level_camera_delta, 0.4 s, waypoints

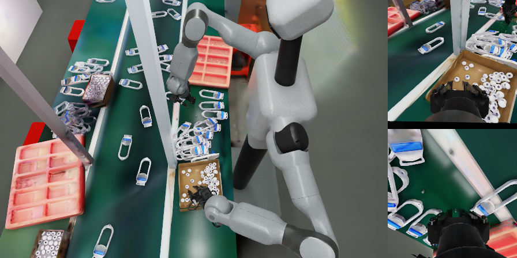R -4 1259 931, 27 91 31, -76 0 65, 19. L -9 1206 375, -38 76 52, 81 0 59, 29. Camera 1272, 0 86 51, 100 0 0

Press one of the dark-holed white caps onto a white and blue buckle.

R500488501500500500501 L500500500500500500499
